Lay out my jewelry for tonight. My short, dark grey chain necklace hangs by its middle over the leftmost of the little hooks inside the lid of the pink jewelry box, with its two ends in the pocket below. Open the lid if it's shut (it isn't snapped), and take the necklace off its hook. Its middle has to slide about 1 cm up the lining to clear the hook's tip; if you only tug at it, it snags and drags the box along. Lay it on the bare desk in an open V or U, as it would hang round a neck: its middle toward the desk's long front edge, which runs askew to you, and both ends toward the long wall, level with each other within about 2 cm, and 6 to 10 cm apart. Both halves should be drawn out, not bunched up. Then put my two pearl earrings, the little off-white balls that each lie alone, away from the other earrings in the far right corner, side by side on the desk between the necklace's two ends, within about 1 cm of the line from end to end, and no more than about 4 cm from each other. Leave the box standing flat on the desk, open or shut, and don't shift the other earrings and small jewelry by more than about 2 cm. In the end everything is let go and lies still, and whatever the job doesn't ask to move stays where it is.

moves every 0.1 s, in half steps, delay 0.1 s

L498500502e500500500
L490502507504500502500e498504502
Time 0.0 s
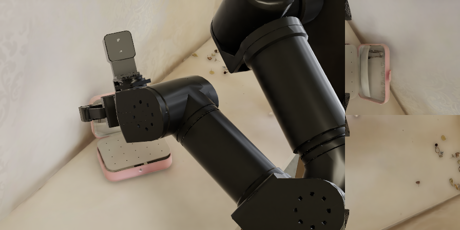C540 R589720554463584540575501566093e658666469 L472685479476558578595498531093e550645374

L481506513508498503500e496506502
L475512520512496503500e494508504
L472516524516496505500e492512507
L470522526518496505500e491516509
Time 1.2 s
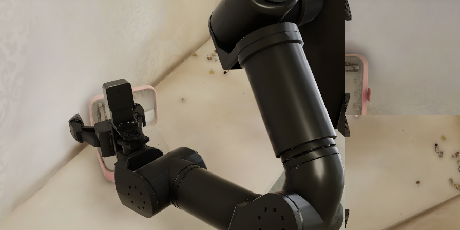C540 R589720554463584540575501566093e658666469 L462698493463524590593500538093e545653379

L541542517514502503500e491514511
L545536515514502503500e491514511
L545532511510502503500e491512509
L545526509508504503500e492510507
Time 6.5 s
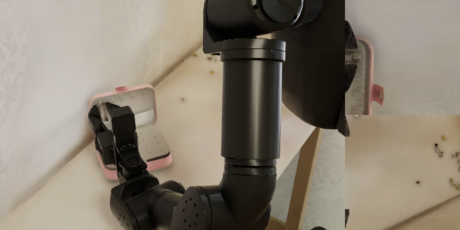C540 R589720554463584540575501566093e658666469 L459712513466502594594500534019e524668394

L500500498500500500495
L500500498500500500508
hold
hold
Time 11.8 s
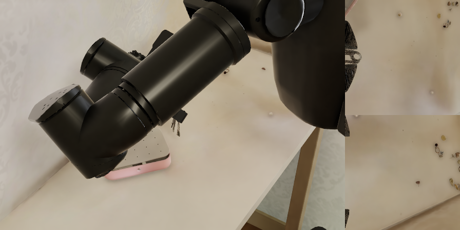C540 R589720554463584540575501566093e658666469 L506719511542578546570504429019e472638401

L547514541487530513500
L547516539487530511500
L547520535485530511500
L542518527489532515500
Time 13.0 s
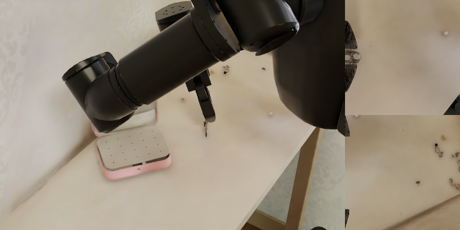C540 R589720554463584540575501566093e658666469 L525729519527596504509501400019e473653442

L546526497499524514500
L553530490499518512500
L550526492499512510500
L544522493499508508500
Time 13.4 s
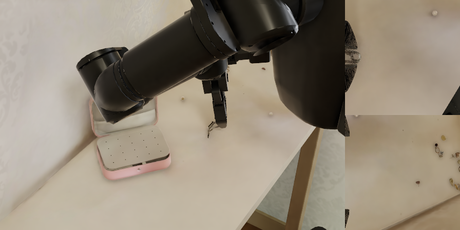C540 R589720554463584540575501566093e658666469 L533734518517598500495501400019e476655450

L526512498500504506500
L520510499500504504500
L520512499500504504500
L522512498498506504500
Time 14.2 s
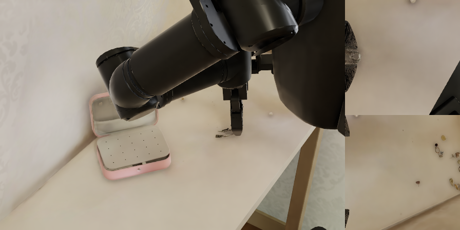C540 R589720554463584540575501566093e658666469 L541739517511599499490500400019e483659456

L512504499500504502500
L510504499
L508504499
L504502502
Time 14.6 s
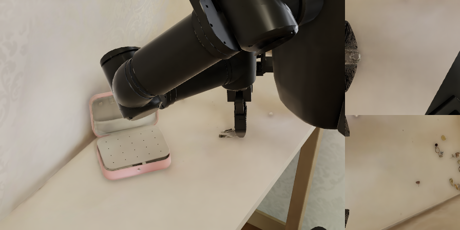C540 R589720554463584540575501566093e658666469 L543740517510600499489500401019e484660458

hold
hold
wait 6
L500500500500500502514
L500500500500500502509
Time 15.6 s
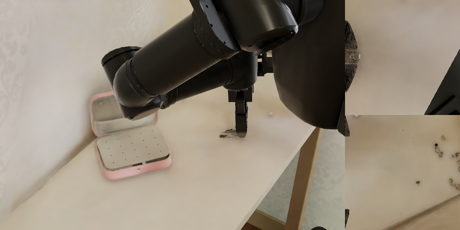C540 R589720554463584540575501566093e658666469 L544740517509600499488500401020e484660458

L500500500500500500507
hold
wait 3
L482480501500504504500
L464458505500506506500
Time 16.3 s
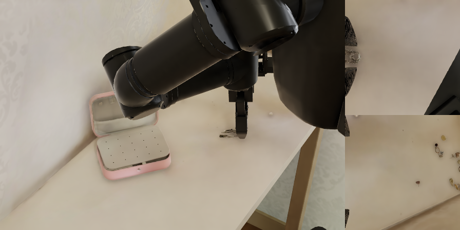C540 R589720554463584540575501566093e658666469 L543739517508600498488500401028e483659458

L447450510503512512500
L435454511505516516500
L458474507503510512500
L486492501e490484507
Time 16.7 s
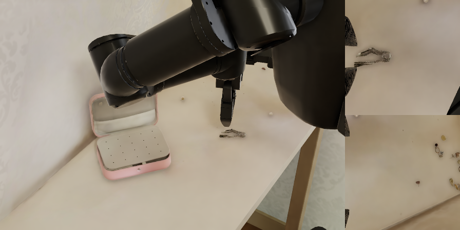C540 R589720554463584540575501566093e658666469 L533731519501600500480500402028e478654459

hold
hold
L504498500
L504498500
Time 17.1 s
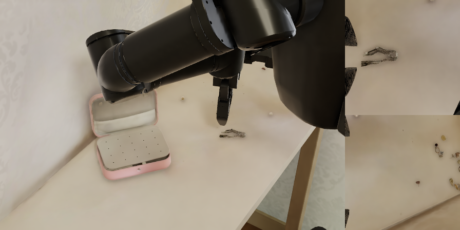C540 R589720554463584540575501566093e658666469 L532730519499600500480500402028e477652460

hold
hold
hold
L500510502500486500483
L500522504500470500483
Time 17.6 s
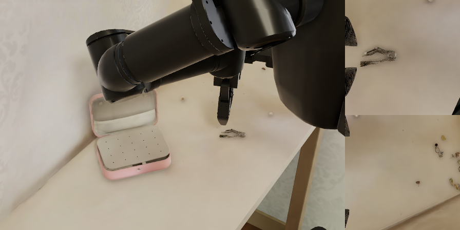C540 R589720554463584540575501566093e658666469 L532730519499600500481500402026e478653460

L502530500500464498487
L502528500500466498495
L502518500500480498500
L502514502500482500500
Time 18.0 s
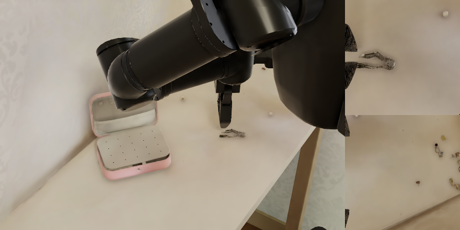C540 R589720554463584540575501566093e658666469 L532735519500600501504501400012e482657460

L498516502500478500500e515508511
L502516500498480498500e515508509
L500510500498488500500
L500510502500494500500
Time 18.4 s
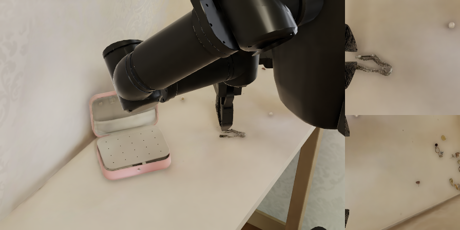C540 R589720554463584540575501566093e658666469 L532738520500600500516500401012e484659461

L500512500
L500514498
L500512498
L502510498
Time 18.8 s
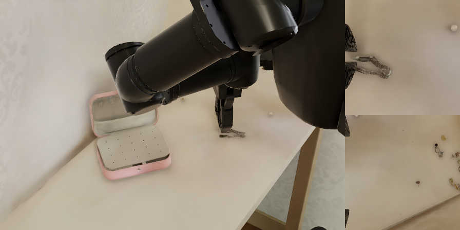C540 R589720554463584540575501566093e658666469 L532740520500600500518500402012e485660461

L502504500
hold
hold
hold
L500502500500498500489
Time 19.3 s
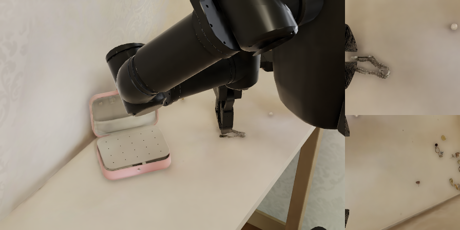C540 R589720554463584540575501566093e658666469 L532740520500600500518500402012e486660461

L500502500500498500489
L500500500500498500494
hold
hold
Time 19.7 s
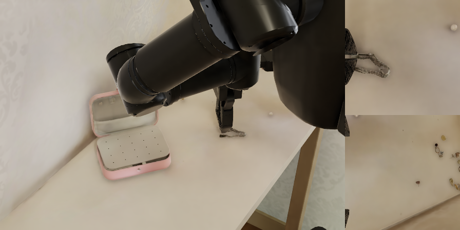C540 R589720554463584540575501566093e658666469 L532740520500600500519500402003e486660461

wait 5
L502500504500516500498
L505500510500532500498
L497498514500536502498
L495498516500536502498
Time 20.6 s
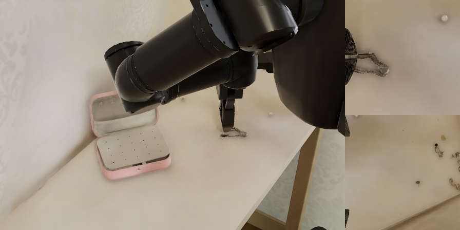C540 R589720554463584540575501566093e658666469 L534740521501600500502500400003e484658462

L497498516500536502498
L497498514500536502498
L497498514500536502498
L497498514500536502498
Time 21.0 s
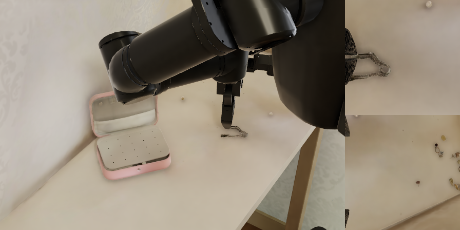C540 R589720554463584540575501566093e658666469 L535740524501600500478500402003e482655464

L499500514502538502498
L501500514502538500498
L501500514500536500498
L499500516500536502498
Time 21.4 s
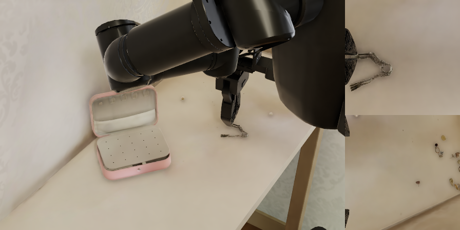C540 R589720554463584540575501566093e658666469 L536740526501600500453501412003e480651467

L505498516500536502498
L507498514500536502499
L507500516500538502499
L509500513500538500499
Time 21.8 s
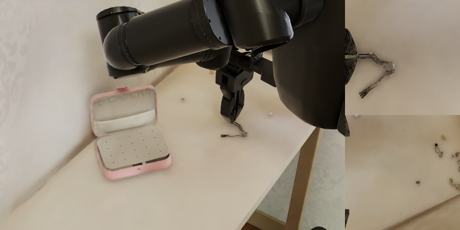C540 R589720554463584540575501566093e658666469 L538740529500600500431500427003e479647471

L509498513502534500499e507490520
L505500512502528502499e507494516
L507500510500522500499
L507498510500522500499
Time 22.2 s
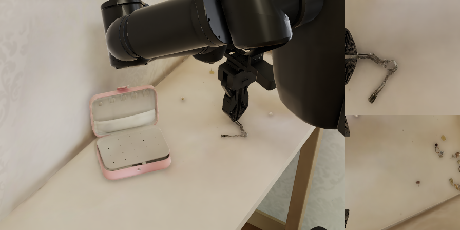C540 R589720554463584540575501566093e658666469 L540740531500600500417500445003e481645476

L505498510500522500499
L507500510500524500499
L502500506500516502499
L498498504500506502499
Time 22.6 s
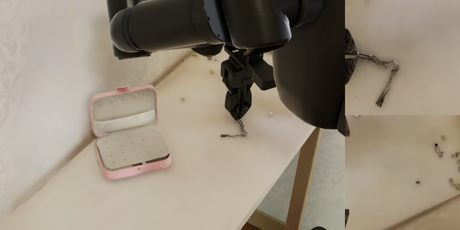C540 R589720554463584540575501566093e658666469 L542740532500600500409500459003e482643479

hold
hold
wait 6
L502500500500500500523
L502500500500500500523
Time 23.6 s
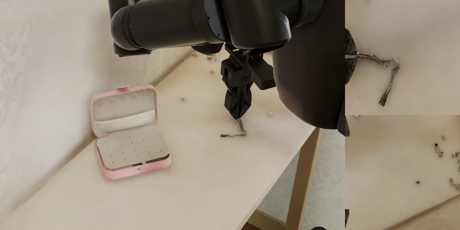C540 R589720554463584540575501566093e658666469 L541740532500600500409500459005e483642480

L500500500500500500518
L500502498500500500507
L500502500
L500500500
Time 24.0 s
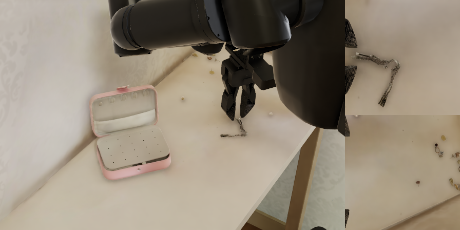C540 R589720554463584540575501566093e658666469 L542740532500600500409500460024e482642480

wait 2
L492482501502484500500
L486462501502468500500
L482458495500462498500
L483462491500462498500
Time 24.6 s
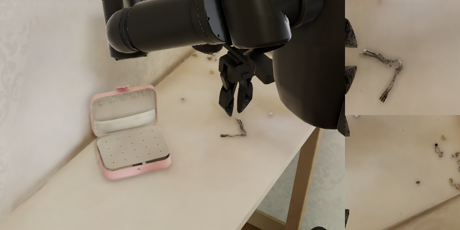C540 R589720554463584540575501566093e658666469 L539735533499600500417500444024e480642476

L481464489500460498500
L483464489500462498500
L492478495500478498500
L500492498500494498500
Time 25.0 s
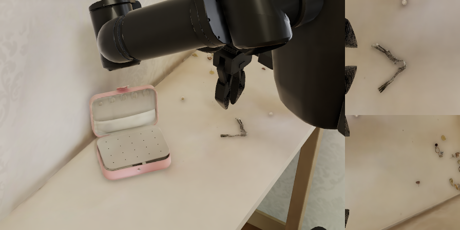C540 R589720554463584540575501566093e658666469 L536729531500600500432500427024e477643472

hold
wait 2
L475504516502496504494
L451508536505492508494
L435508549507490510500
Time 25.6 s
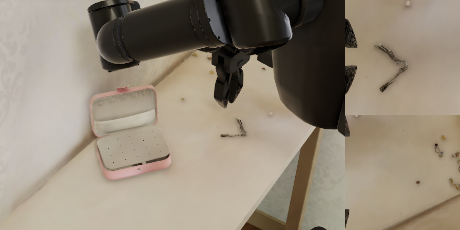C540 R589720554463584540575501566093e658666469 L532729533498600501435500424020e476643471

L456502535504494506500
L460502533504494506500
L449506542506492506500
L443506546507492508500
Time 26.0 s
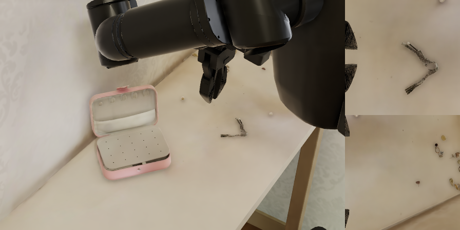C540 R589720554463584540575501566093e658666469 L524731540494600504438500422019e476642472

L460502533504494506500
L470500528504496504500
L472502528504496504500
L470500528504496504500
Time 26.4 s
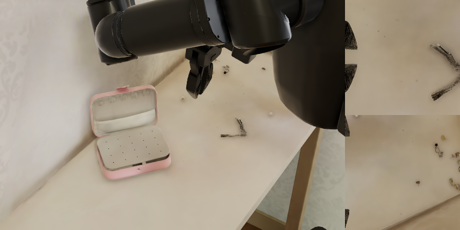C540 R589720554463584540575501566093e658666469 L516732545491599506442500419019e476641473

L478500524504498504500
L481500519e506506502
L487500517502498502500e506508502
L491502511
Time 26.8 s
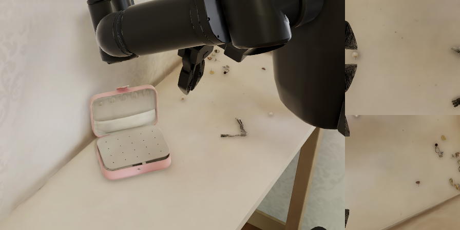C540 R589720554463584540575501566093e658666469 L511732550488599508443500418019e476640474

L493500509
L493500509502500502500
L495500510
L495500510502498502500
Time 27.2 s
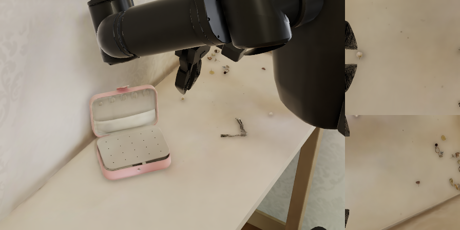C540 R589720554463584540575501566093e658666469 L509732551488599509444500417019e476641474

L495500508
L496498506
L498498504
L500498504
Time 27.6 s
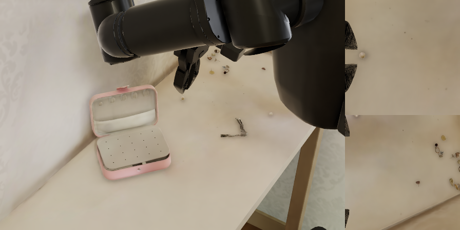C540 R589720554463584540575501566093e658666469 L508733552487599509445500417019e477641474

L500498504
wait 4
L498510502
L496522502
L496526500
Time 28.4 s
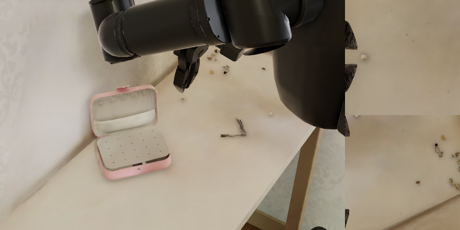C540 R589720554463584540575501566093e658666469 L508733553487599510444501417019e477641475

L500526496
L500520498
L500514496
L500512496
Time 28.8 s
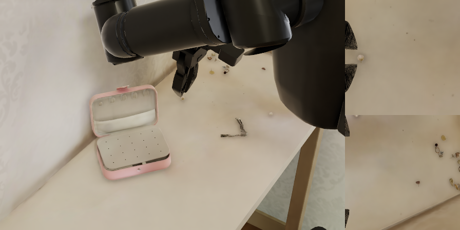C540 R589720554463584540575501566093e658666469 L507737553487599510444501417019e478642475

L502514498
L502516498
L500514496
L500514496
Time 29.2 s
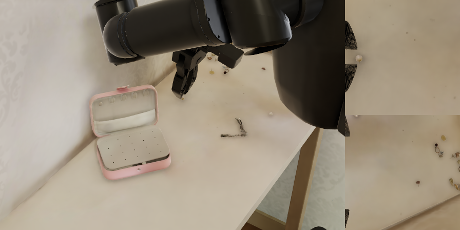C540 R589720554463584540575501566093e658666469 L507739554487599510444501417019e479643476

L500510496
L502508496
L502504496
L502504496
